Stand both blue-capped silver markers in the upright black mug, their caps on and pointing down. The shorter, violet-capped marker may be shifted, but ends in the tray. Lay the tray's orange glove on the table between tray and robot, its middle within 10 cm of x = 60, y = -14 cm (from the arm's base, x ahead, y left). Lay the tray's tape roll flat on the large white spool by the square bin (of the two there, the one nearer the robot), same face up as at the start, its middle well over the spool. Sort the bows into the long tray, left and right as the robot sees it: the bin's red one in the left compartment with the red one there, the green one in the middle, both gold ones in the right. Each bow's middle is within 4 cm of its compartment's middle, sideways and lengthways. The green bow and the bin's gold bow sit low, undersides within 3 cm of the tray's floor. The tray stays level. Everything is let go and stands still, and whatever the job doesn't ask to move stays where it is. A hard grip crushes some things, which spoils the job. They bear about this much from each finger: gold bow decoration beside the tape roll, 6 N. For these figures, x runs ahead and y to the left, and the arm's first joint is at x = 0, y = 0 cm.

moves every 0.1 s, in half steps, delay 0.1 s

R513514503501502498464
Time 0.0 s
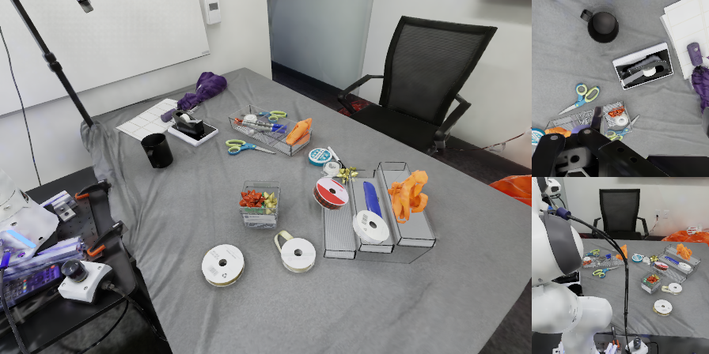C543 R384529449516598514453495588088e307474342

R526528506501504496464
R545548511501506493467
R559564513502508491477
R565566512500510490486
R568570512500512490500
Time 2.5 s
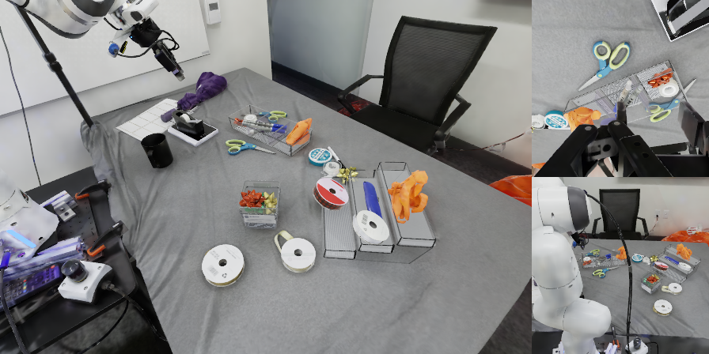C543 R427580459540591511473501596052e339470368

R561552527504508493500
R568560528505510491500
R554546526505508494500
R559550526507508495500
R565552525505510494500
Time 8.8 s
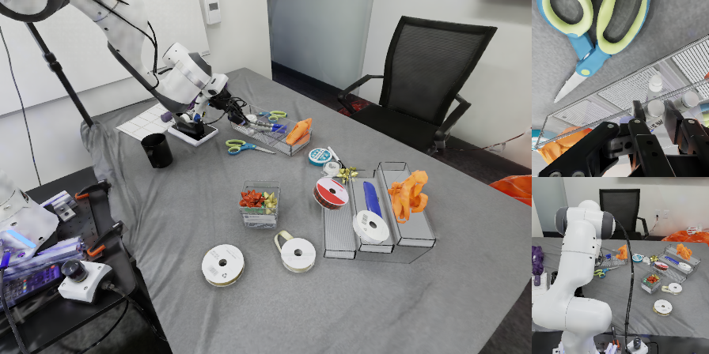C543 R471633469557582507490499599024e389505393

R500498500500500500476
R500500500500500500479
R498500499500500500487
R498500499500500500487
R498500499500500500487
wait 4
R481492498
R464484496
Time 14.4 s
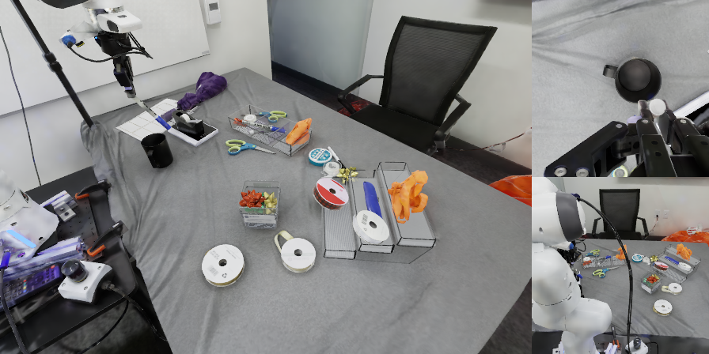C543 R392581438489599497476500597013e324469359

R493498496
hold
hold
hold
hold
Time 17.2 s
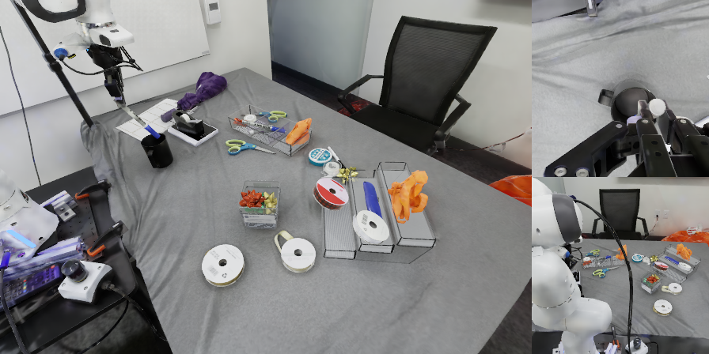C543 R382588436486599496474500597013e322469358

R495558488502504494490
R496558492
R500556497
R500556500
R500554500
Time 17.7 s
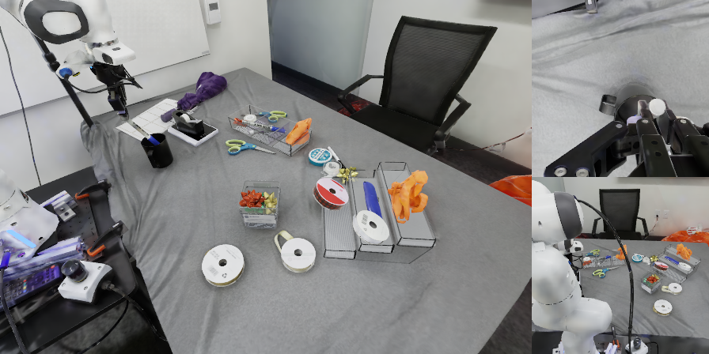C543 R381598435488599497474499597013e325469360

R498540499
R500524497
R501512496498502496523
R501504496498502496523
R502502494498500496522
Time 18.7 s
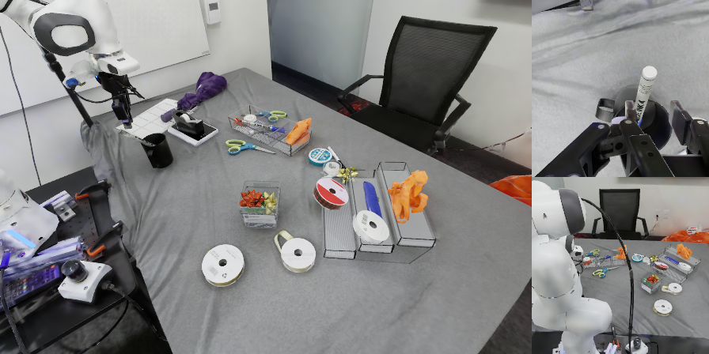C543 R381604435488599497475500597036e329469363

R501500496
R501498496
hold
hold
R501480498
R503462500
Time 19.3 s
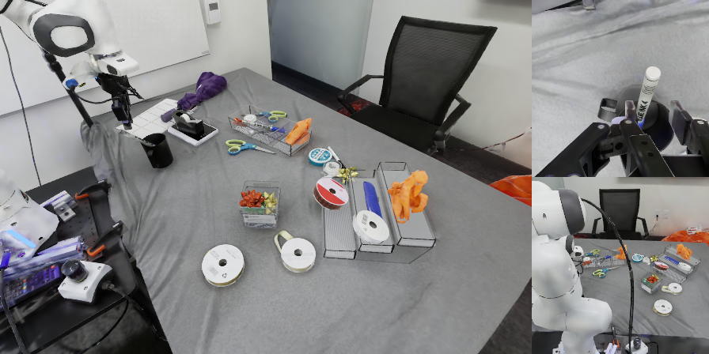C543 R381604435489599497475500597036e328469363

R503438500
R503418500
R502432501
R499452502
R497476500
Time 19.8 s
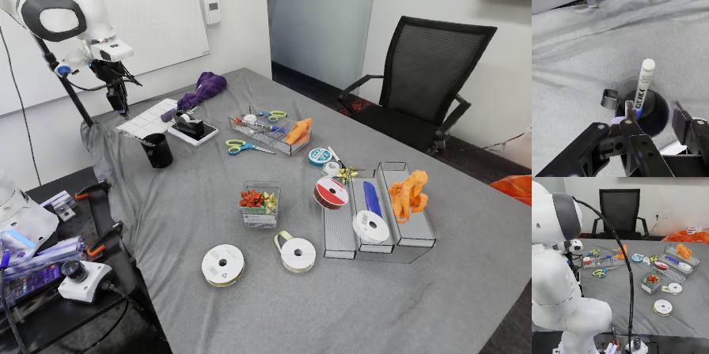C543 R382595435491600497475501597036e322469359

R494490501
R494496501499500507500
R496496502499500507500
R496496505
R496496507
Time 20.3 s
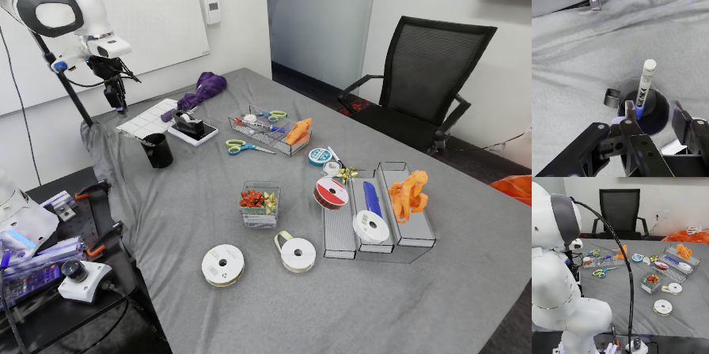C543 R382593434490599497476501597036e321469358

R496498507
R496500507
R496502507
R496504505
R496502505
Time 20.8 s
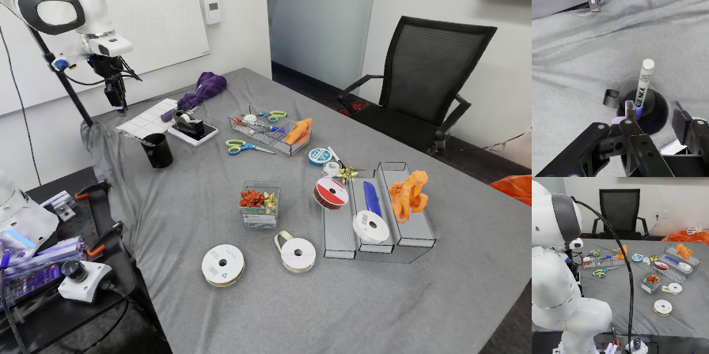C543 R382593434489599496475501597036e321469358

R496502502
hold
hold
hold
hold
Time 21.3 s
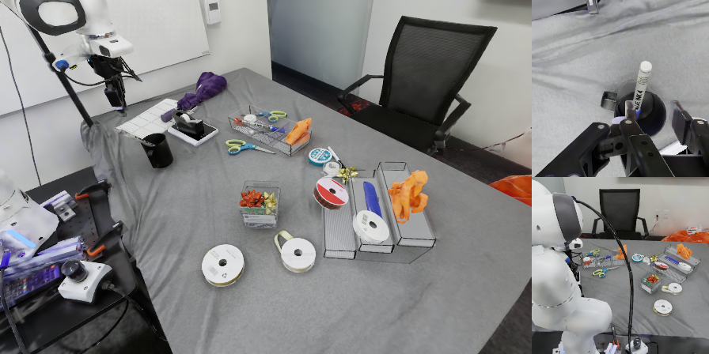C543 R381593435488599497475500597036e322469358

hold
R521504507501502496516
R538510513501504493516
R563520524502506488513
R584528530500506484500
R593534532500508484500
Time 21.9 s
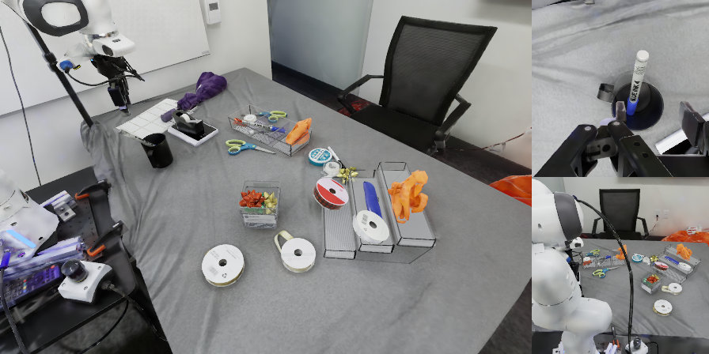C543 R385594437491600499475499597053e325469360

R597536536500510484500
R597538539500510484500
R599538543498510483500
R573530534499508489500
R572528536499508489500
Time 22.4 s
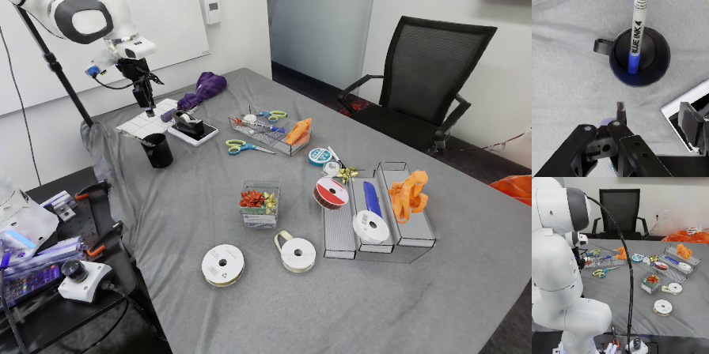C543 R401599442500600500479500598053e337470367

R577528538501510486500
R589530543501510483500
R568526533500508487500
R570528535502508488500
R577528538503508487500
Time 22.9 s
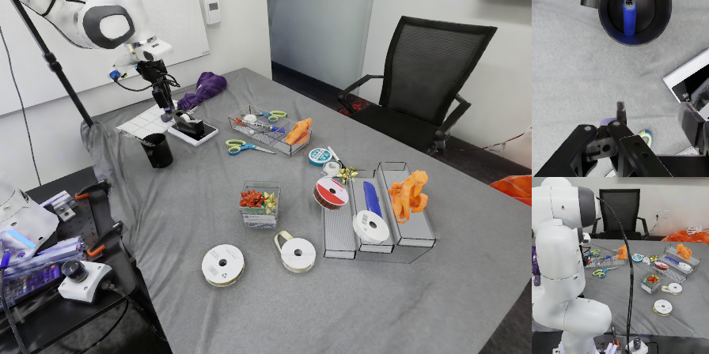C543 R414603448508600500483502598053e348472372

R591530541503510484500
R571526533502508488500
R573528537503508487500
R576530543503508487500
R587530546504508483500
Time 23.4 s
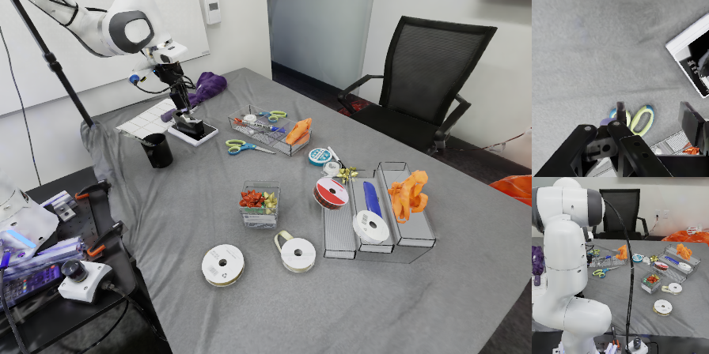C543 R427607452515599500487502599053e359476376

R565526541505506488500
R566528542505506488500
R572530544503508487500
R584530549504508483500
R565526544503506487500
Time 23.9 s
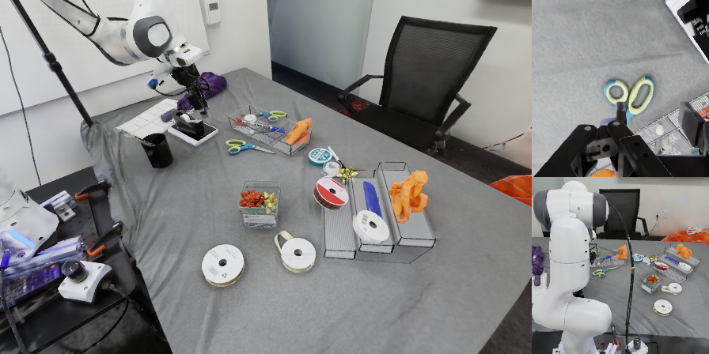C543 R440611457522597500490502600053e367481381

R567528545503506487500
R573530547504506485500
R586530550506508484500
R566526542506506487500
R568528543504506485500
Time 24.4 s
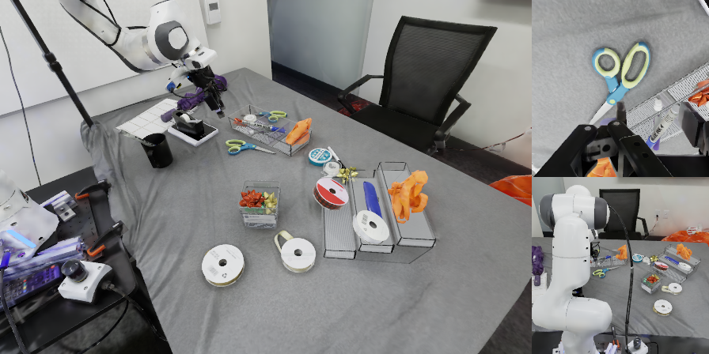C543 R453616462530596500494502600053e374488387

R572528544504506485500
R575528547504506485500
R565526544504506485500
R559526538505504488500
R550522536505504488500
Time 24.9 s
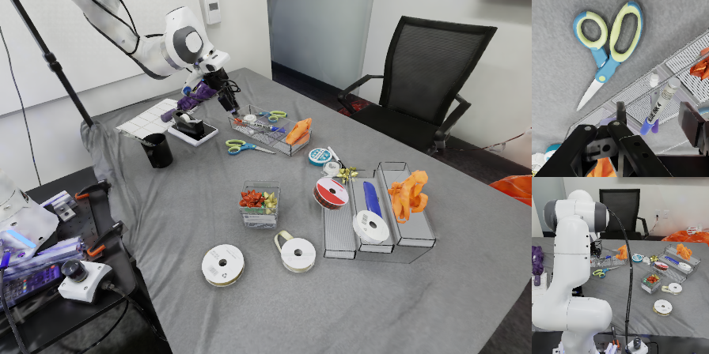C543 R464620467536593499498502600053e380495392

R543518533503504490500
R538514529505504491500
R531514526504502493500
R528512523504502493500
R523510519504502493500
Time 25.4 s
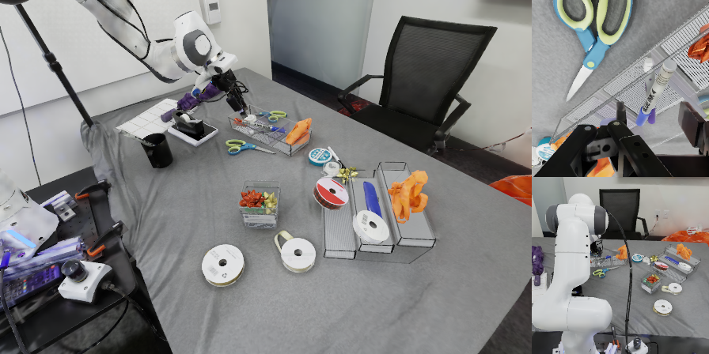C543 R471622471539592499499501600053e382500396

R522510518504502493500
R520510519504502493500
R519510518504502493500
R514510517504502495500
R508508515
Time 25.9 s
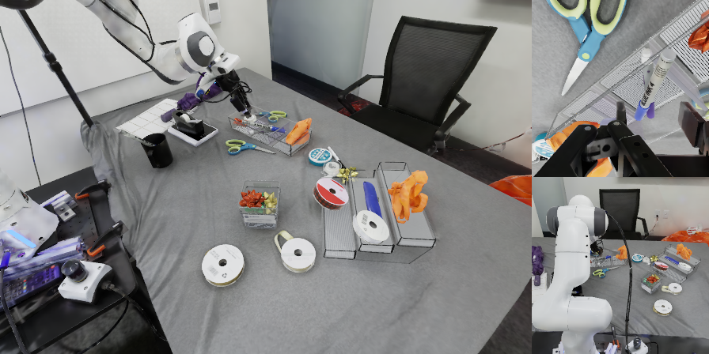C543 R474623472541591499500501600053e383503397

R505506512
R504506511
R504504511
R502506510
R502504507
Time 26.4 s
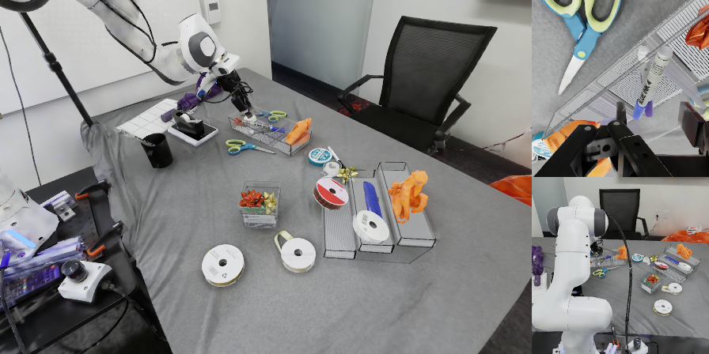C543 R475623473542591500501500600053e384504398

R500502503
hold
hold
hold
R509520505500504500472
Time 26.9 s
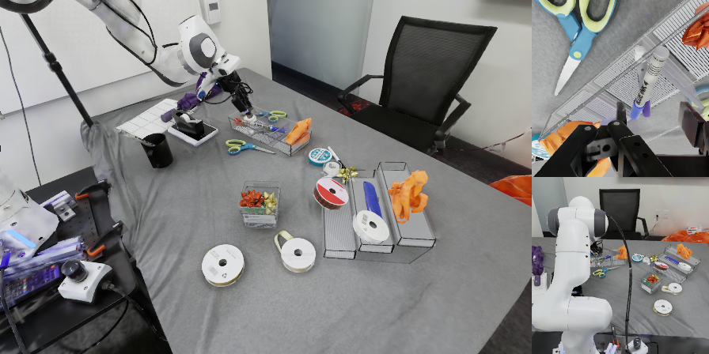C543 R475624474543590500501499600053e384505398

R519540508500508500472
R519540508498508499475
R523548506498506499485
R523546506498504499494
R525542505
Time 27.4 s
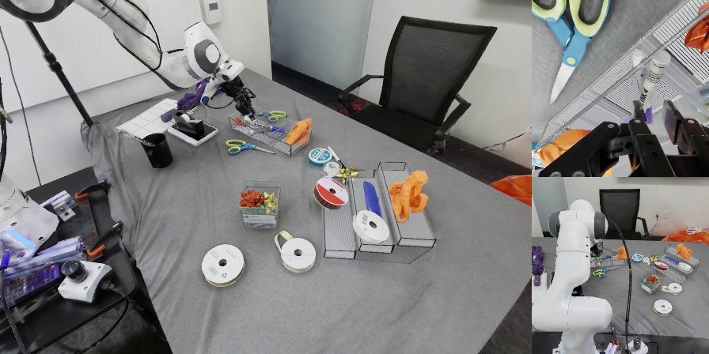C543 R477630474543590499504499600024e386509400

R525536505
R519524505
R515520504
R513516503
R512516502
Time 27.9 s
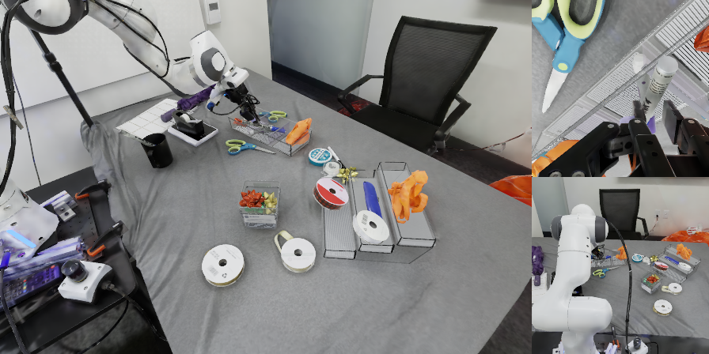C543 R480635475543590498505499600024e388514402

R513518500
R513520500
R513518500
R510512500
R507508501
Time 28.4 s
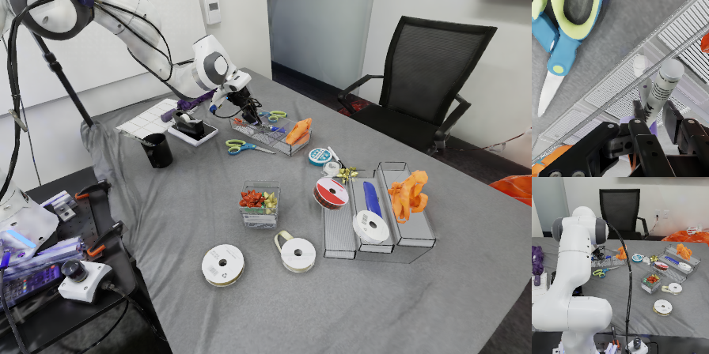C543 R482638475543590498505499600024e389517403

R504502501
hold
hold
hold
hold
R501502498499500502476
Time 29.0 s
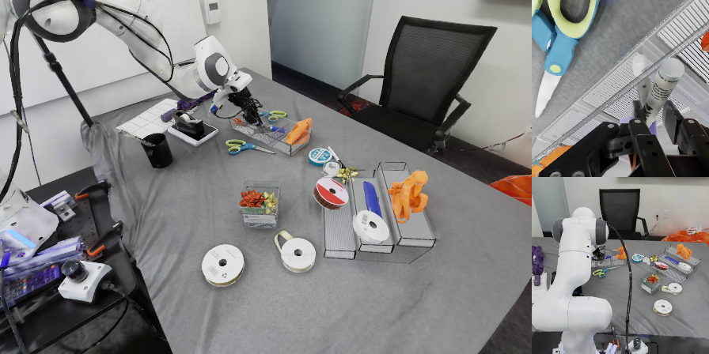C543 R482639475543590498505499600024e390518403

R500502500499500502476
R500502500499500502479
R498502499499500502487
R498502499499500502487
R498502499499500502487
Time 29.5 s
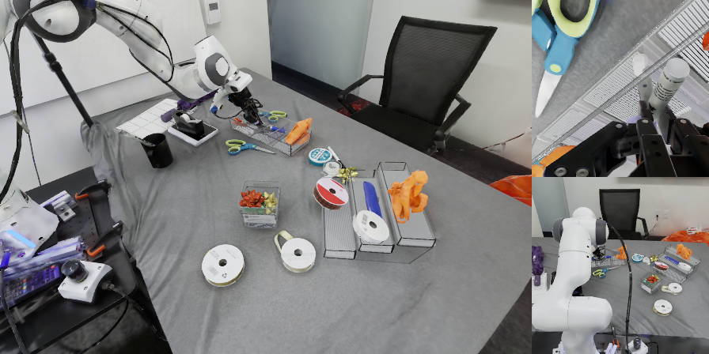C543 R482639475543590498505499600013e390518403

hold
hold
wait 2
R496478499
R493456499
R483422496
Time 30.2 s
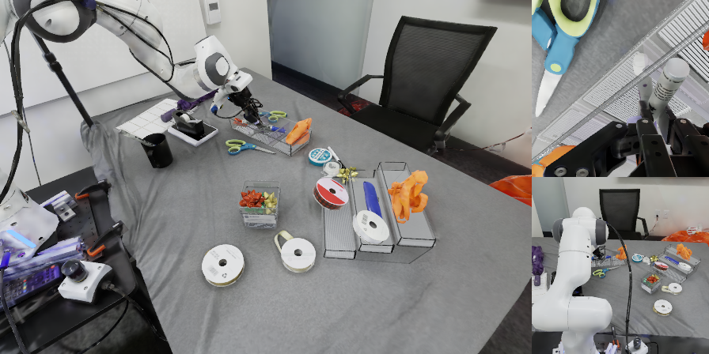C543 R482639475543590498505500600013e389517403

R468392492
R444390480499500507490
R420402468497496513490
R399426453496494523490
R388444444495490527490
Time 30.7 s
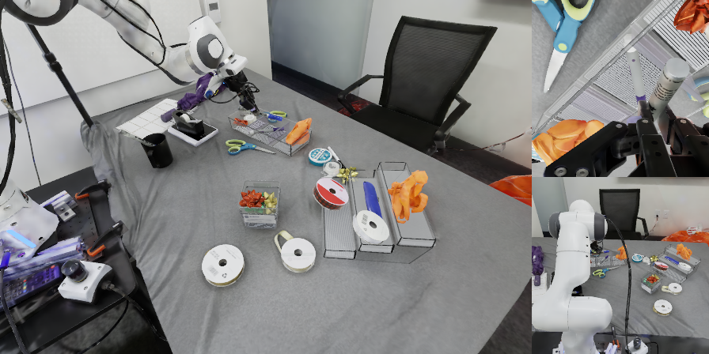C543 R479625477541591498505500600013e386509400

R395454442497490526490
R395456439497490526490
R394454440498490524490
R391452441498490524490
R388450441496490523490
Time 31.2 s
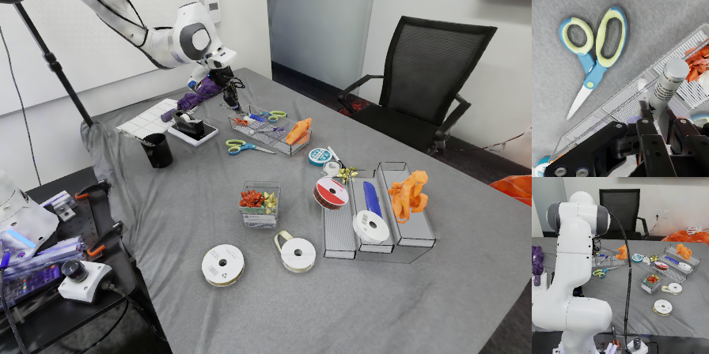C543 R463619471525597499499502600013e382498393

R388448438496490523490
R389450439496490523490
R390450438496490523490
R393450438495490522490
R395450436496492520490
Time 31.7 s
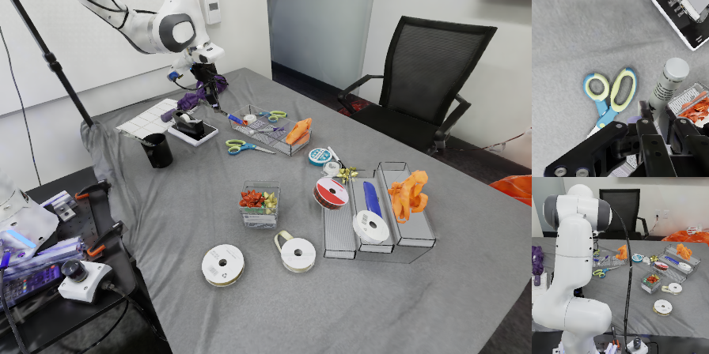C543 R445613465508600499492502600013e376489386

R397452436496492520490
R397452436496492520490
R400452436495490519490
R400454436495490519490
R401454434495492519490
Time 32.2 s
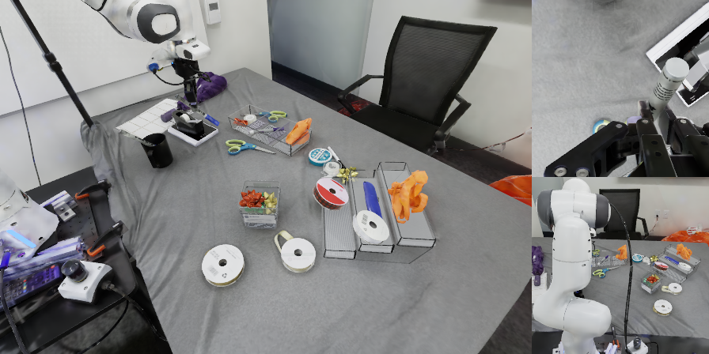C543 R427607459492600497486502599013e368482380

R403456435496492517490
R404456434496492517490
R409458435494492516490
R417460437496494515490
R435468444495496509490
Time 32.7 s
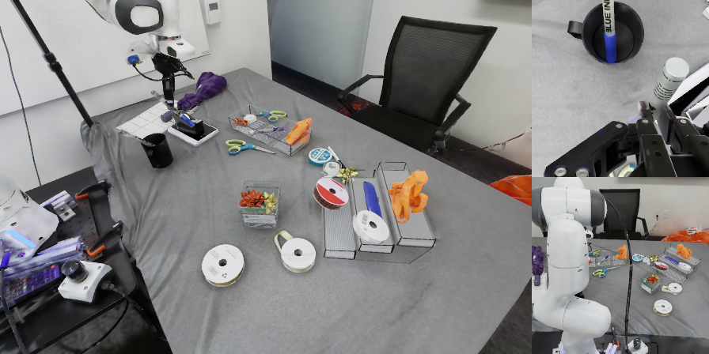C543 R410600453476597495479500598013e360476376

R445472447495496506490
R456478450495498506490
R460480454496498505490
R468484458496498502490
R472486459496500502490
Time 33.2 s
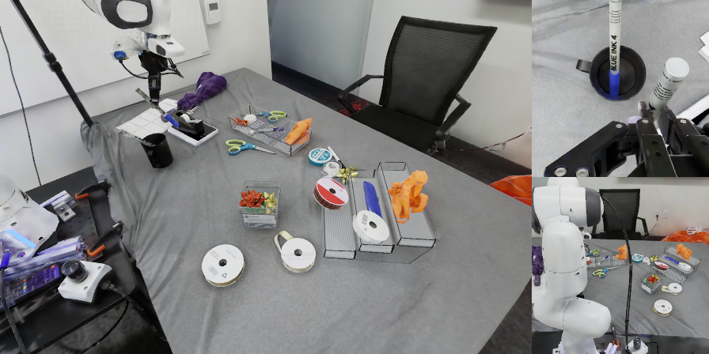C543 R400596449469595493476499597013e354474374

R475486461
R481488463496502499490
R482488465496500499490
R481488463
R482488465496500499490
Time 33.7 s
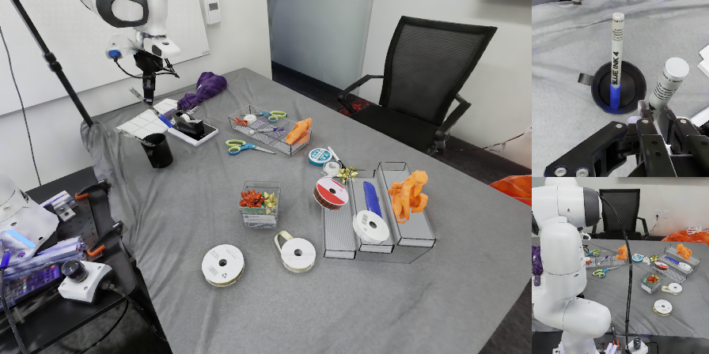C543 R396595447466594493475498597013e352473373

R487490466
R493492468495502496490
R497492469497504495490
R499494470497504495490
R498494475497502495490
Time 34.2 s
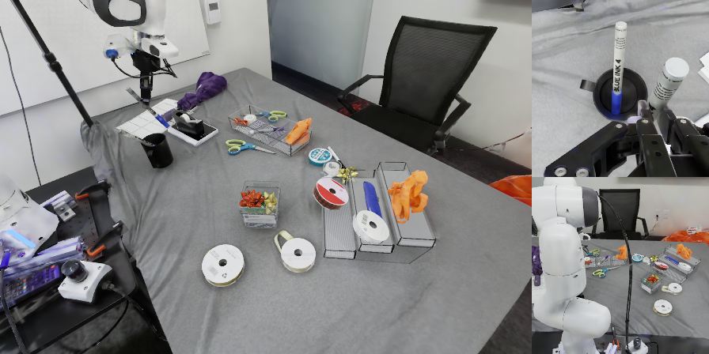C543 R395594446465593492474498597013e351473373

R498496483
R499498492
hold
hold
R505504504
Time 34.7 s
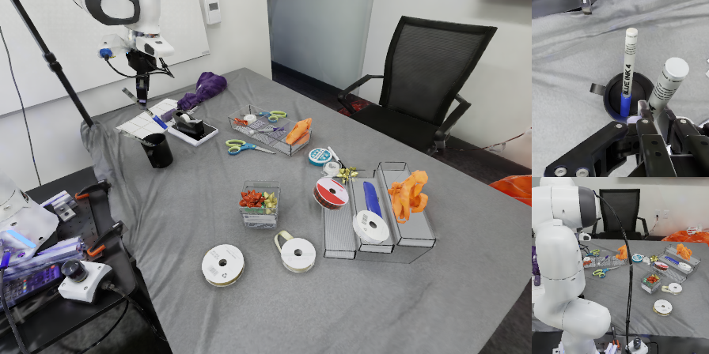C543 R394593443466594491474500597013e347472371

R505504504
R505504504
R505504504
R505504504
R505504504
R505504504
R503502503
R503502503
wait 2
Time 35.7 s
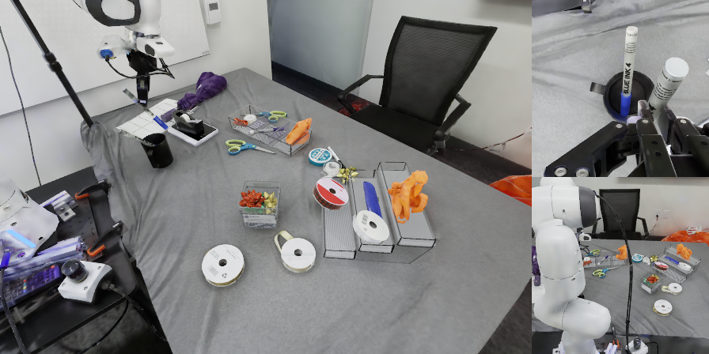C543 R394594443467594491474500597013e348472371

hold
hold
hold
hold
hold
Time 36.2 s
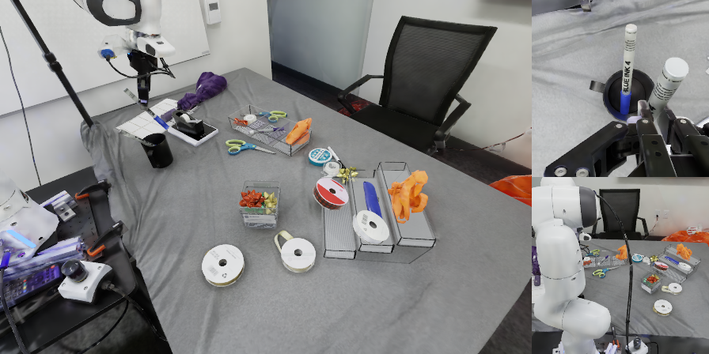C543 R395594443467594491475500597013e348472371

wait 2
R477508494
R458516488
R439536483
R426554480
R437546482
R456558484
R478568489
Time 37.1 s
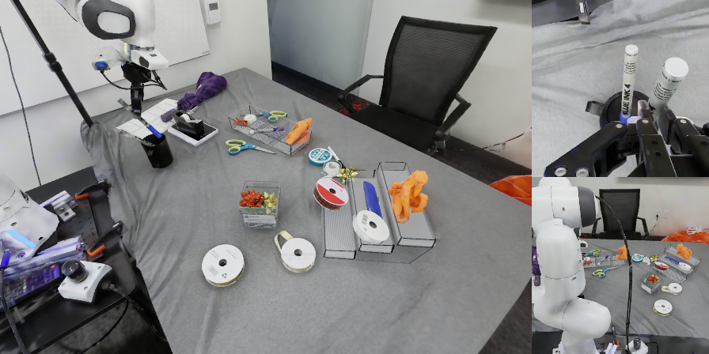C543 R386601441466593489473501596013e348472372

R489556494
R493558496
R496556499
R498556499
R500554497
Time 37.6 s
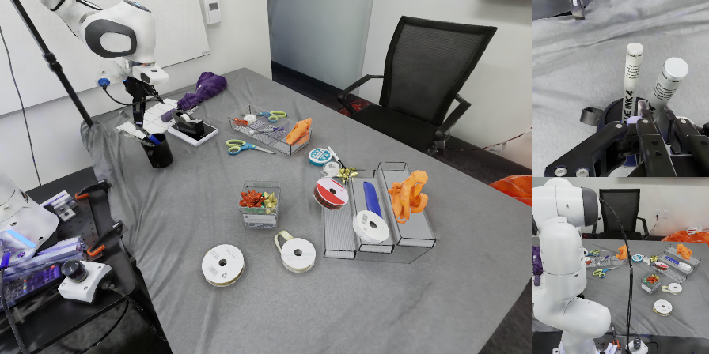C543 R385611441466594491474500597013e352473374

R501538496
R499524494
R499510494500502497523
R501504496500502497523
R502502494500502497522
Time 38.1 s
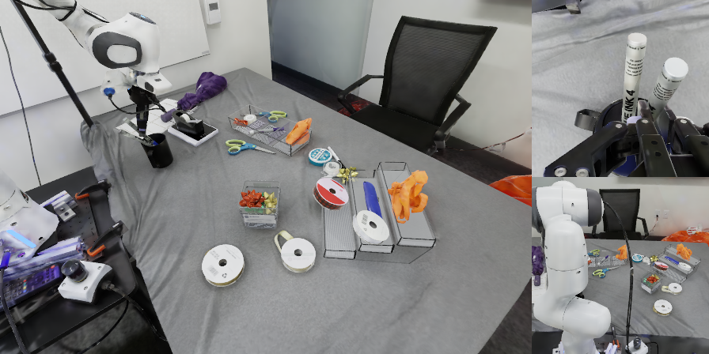C543 R385617441465593491475500597018e357475376

R502502494500500497513
R499502494500500497505
R498502496
R497500495
R498498496
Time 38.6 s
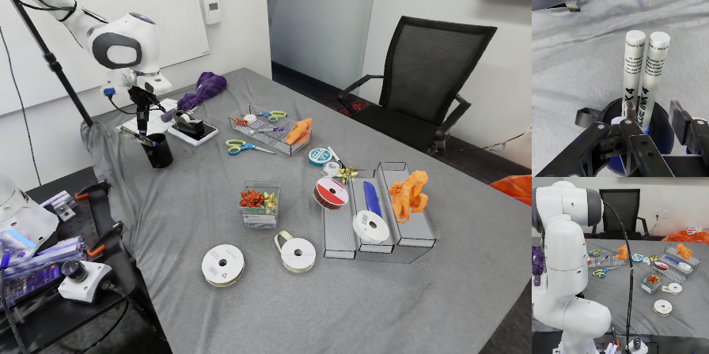C543 R385617441466594491475500597036e357475376

R499498494
R501496496
R501496496
hold
R503480500
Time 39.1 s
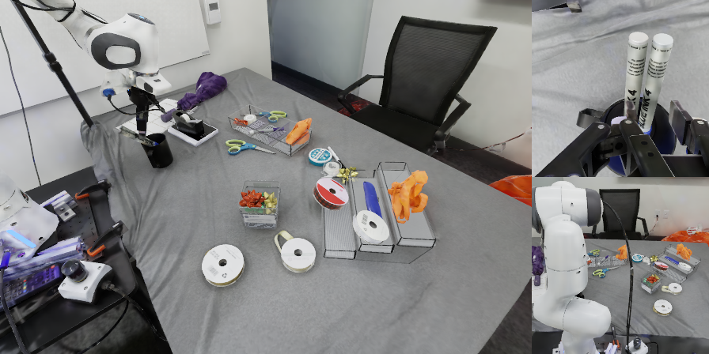C543 R385617440467594491475500597036e356475376

R506464502
R510440503
R510422503
R506434505
R502454507501500506500
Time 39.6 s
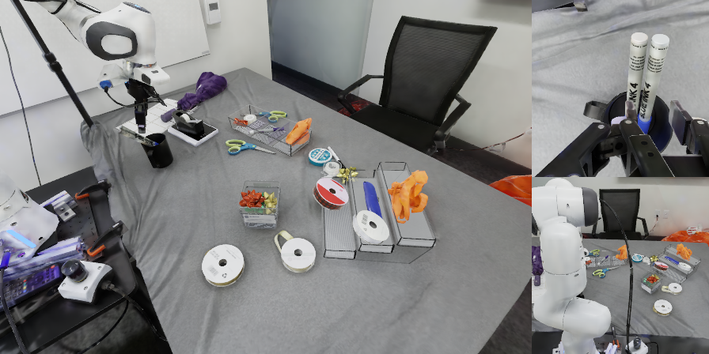C543 R387611440469595490475502597036e352473374

R496478505502500507500
R493492505502500510500
R492496506502502510500
R492496506502500510500
R495496506501500508500
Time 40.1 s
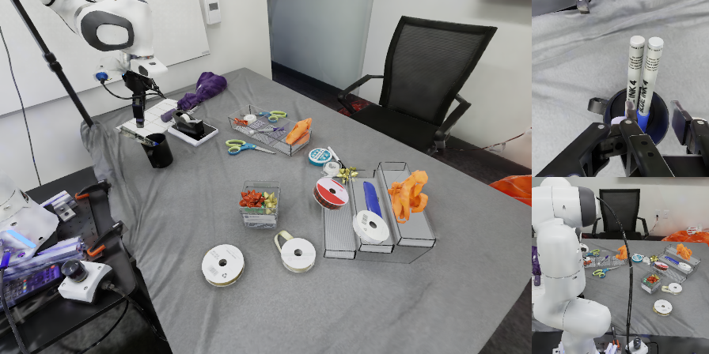C543 R387607440469595491475502597036e348472372

R499498507502498507500
R502500507
R505502504
R503504503
hold
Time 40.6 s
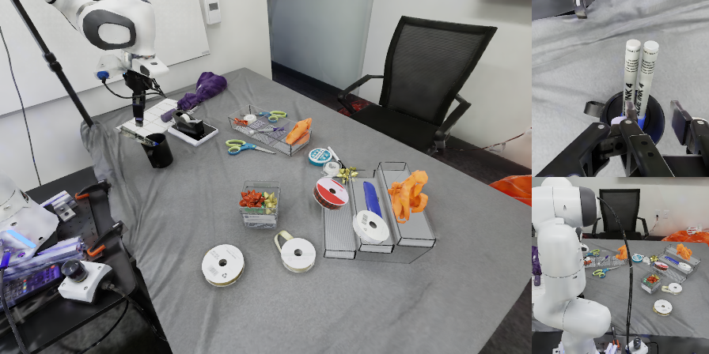C543 R387606441466594491475500597036e349472373

hold
hold
hold
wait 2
R517504511502498494494
R535510521505494488494
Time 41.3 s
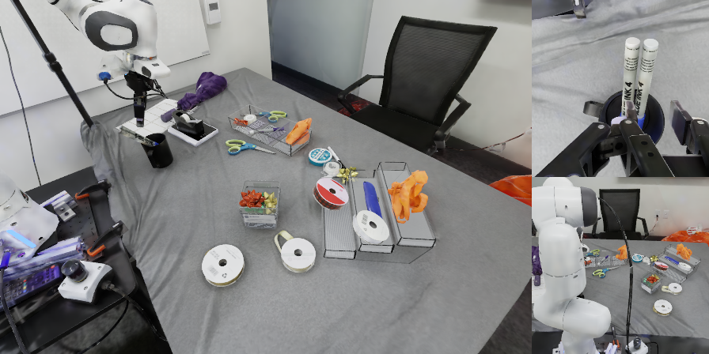C543 R387606441466594491475500597036e350473373

R560518534510490482495
R577526545511486478500
R586532550512484476500
R589536553512484476500
R592536555513484477500
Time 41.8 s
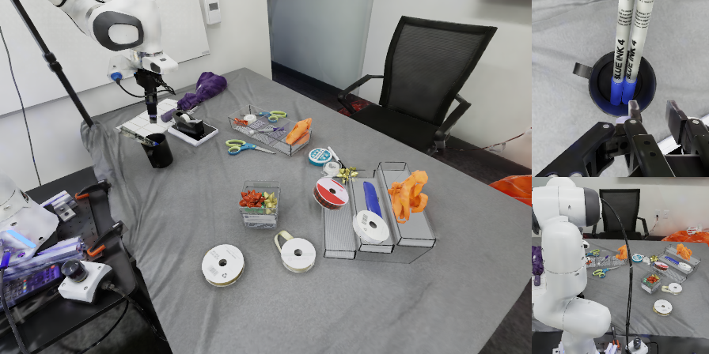C543 R397608448476597495469497595030e354474375

R592536555513484477500
R571530543510488482500
R570530545511486481500
R573530550511484478500
R581530556513484475500
